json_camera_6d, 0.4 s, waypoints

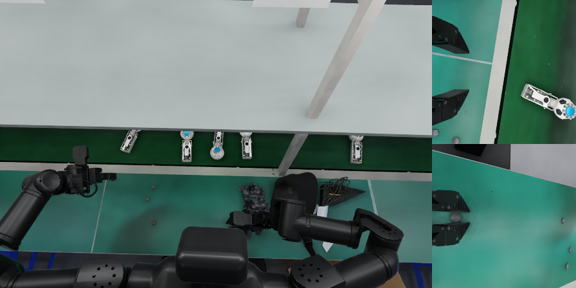R 60 344 1167, -51 37 78, 1 -90 43, 17. L -472 146 1170, -3 18 98, 99 -11 5, 66. Camera 1224, 0 -42 -91
{"right": {"position": [0.060, 0.344, 1.167], "rotation": [-0.860, -0.224, -0.459, 0.007, -0.903, 0.430], "gripper": 0.017}, "left": {"position": [-0.472, 0.146, 1.170], "rotation": [-0.119, -0.977, 0.175, 0.992, -0.111, 0.052], "gripper": 0.066}}

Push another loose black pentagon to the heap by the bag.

{"right": {"position": [0.101, 0.342, 1.165], "rotation": [-0.866, -0.216, -0.451, 0.005, -0.906, 0.424], "gripper": 0.031}, "left": {"position": [-0.472, 0.146, 1.170], "rotation": [-0.119, -0.978, 0.173, 0.992, -0.112, 0.052], "gripper": 0.066}}
